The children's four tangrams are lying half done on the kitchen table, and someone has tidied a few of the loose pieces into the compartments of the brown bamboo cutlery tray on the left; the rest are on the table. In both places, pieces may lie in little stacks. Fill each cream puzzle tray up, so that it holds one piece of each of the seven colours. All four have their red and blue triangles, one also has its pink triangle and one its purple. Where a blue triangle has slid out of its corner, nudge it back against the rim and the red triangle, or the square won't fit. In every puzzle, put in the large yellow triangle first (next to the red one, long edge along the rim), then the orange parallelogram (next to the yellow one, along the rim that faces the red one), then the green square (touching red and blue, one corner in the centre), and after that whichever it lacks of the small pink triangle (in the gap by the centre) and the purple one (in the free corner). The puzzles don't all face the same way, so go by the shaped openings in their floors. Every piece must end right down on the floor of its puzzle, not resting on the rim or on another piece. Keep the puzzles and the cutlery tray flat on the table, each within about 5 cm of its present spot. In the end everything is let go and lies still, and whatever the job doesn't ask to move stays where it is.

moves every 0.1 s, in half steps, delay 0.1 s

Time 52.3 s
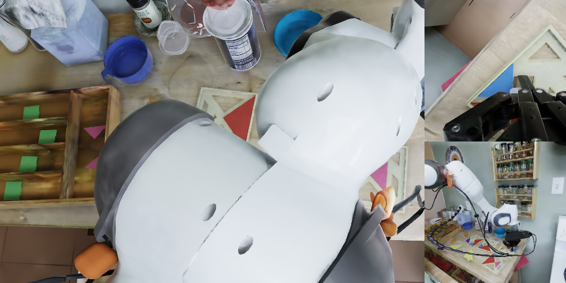C568 R542714332500600500423500437000e486575259

R509498514
R508498515
R508500515500498500500
R508500515
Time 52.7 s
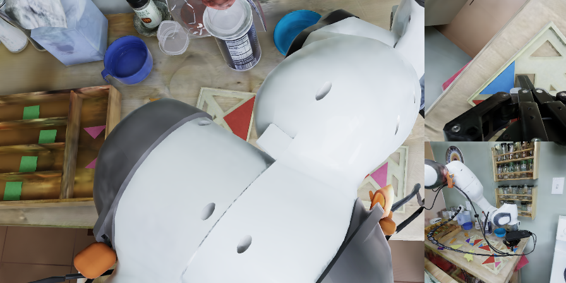C568 R542713333500600500423500437000e486575259

R509502514
R507502513
R508504511
R508504511
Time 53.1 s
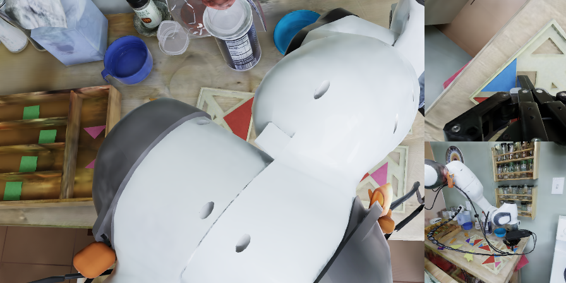C568 R542713334501600500423501436000e485575259

R509504509
R509504509
R507506508
R504506505
R501506503
hold
